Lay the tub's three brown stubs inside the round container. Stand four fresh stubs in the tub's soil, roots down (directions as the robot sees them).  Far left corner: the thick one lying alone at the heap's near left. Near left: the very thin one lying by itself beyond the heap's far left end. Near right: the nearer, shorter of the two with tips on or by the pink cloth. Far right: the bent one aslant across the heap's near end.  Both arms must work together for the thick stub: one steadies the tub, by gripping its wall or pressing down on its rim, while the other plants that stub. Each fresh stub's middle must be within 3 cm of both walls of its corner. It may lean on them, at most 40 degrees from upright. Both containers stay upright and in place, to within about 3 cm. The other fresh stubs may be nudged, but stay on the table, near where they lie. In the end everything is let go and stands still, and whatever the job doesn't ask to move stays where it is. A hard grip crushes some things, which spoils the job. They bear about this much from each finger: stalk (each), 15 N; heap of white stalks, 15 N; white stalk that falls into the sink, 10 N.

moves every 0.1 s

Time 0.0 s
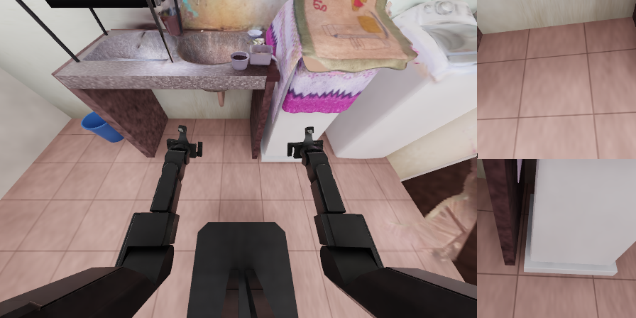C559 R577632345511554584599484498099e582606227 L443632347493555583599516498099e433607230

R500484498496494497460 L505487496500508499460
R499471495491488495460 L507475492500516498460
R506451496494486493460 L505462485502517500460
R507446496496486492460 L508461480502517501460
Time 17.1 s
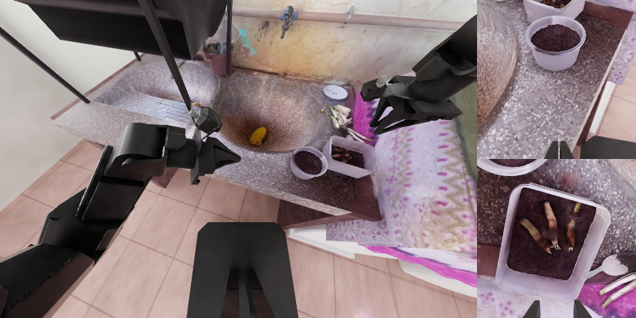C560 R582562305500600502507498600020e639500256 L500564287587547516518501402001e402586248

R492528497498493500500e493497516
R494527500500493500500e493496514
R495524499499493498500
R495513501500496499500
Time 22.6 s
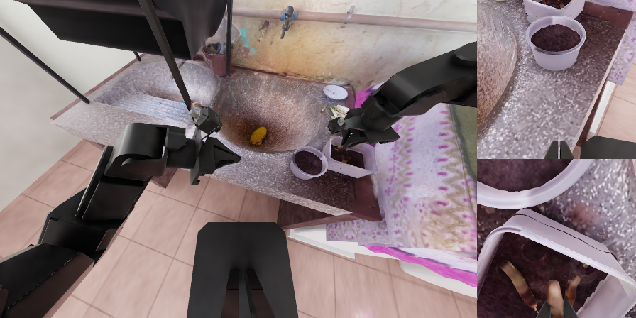C560 R578580307501600500489500599007e634502267 L500564287587547516518501402001e402586248

R502498495
R502498495
R501498495
R501498495
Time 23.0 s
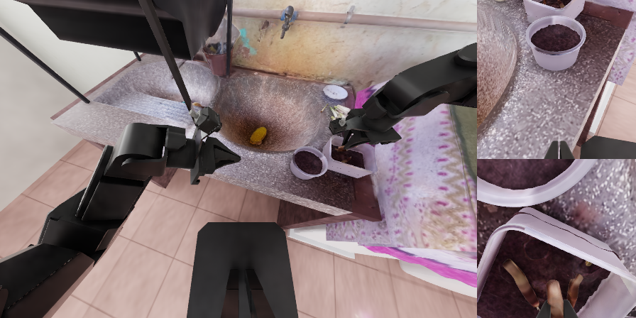C560 R579580306500600500488500599007e635502266 L500564287587547516518501402001e402586248

R501498497
hold
hold
hold
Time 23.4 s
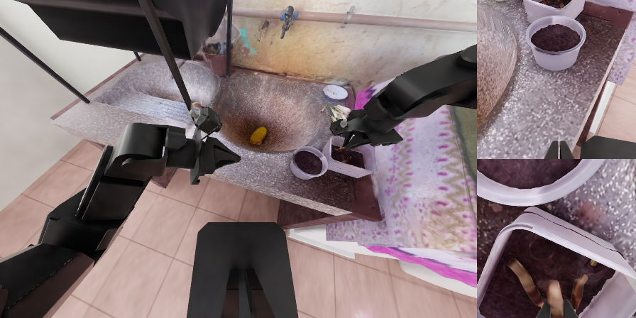C560 R579580306500600500488500599007e635502266 L500564287587547516518501402001e402586248

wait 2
R487494495
R474488490
R465484487
R461489488501497500500
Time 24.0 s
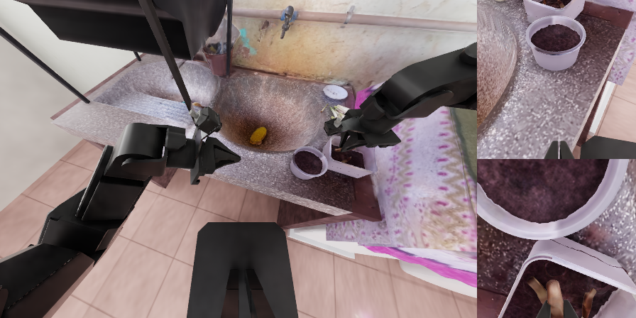C560 R571577302500600501492499600007e634501268 L500564287587547516518501402001e402586248

R460496487
R459500483499498501500
R474501488498497500500
R480510489498497500500e485498520
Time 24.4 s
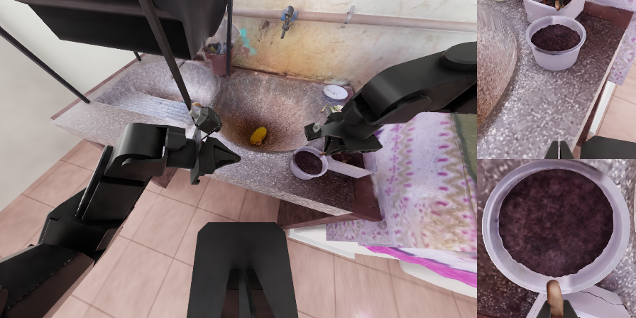C560 R559576299500600502493498600007e628500276 L500564287587547516518501402001e402586248

R481515493e485501521
R482516489498497498500
R483513491
R487511492498499500500
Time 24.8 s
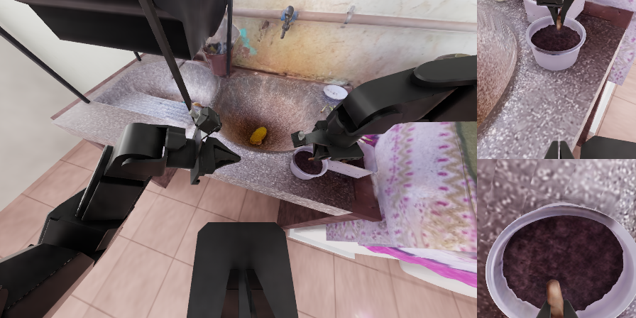C560 R554581296500600502493498600007e624501281 L500564287587547516518501402001e402586248

R491511494
R495511496
R495511496
R495510497
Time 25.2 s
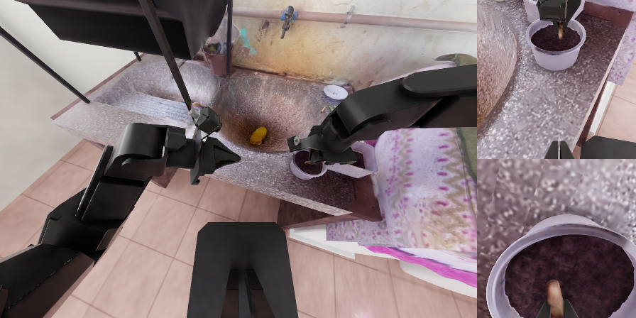C560 R553584296500600502493498600007e623504283 L500564287587547516518501402001e402586248

R495510498
R496511498
R496509499
R497506499
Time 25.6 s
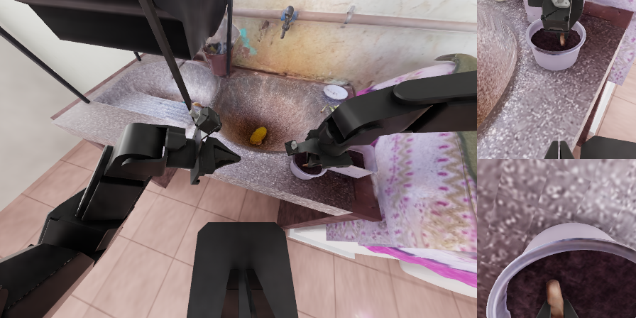C560 R552587295500600501493499600007e622505284 L500564287587547516518501402001e402586248

R497504501
R498503501
R498503501
R497503500
R498503500
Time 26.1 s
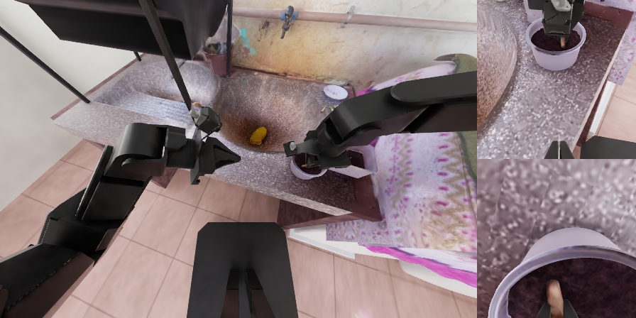C560 R551587294500600501492499600007e622505285 L500564287587547516518501402001e402586248

hold
R501501502
R500500502
hold
